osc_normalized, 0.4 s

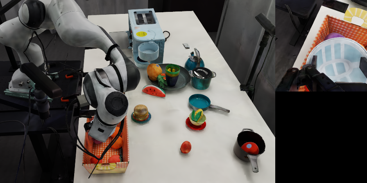R 363 -461 169, -22 53 -82, 93 38 -1, 77. Camera 458 -1207 962, 5 77 -64, 100 -7 0

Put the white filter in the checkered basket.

[0.001, -0.011, -0.184, 0.000, 0.000, 0.000, -1.00]
